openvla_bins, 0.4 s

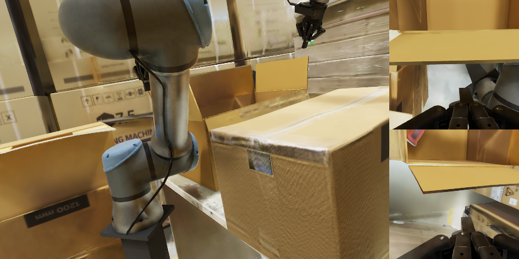R 479 -366 1117, -7 81 58, -59 -50 63, 0. L -165 -147 902, 18 96 20, 55 7 -83, 1. Camera 389, -18 -96 -20

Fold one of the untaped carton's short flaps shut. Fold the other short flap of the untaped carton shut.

126 160 131 124 132 126 1 142 124 136 128 128 128 0
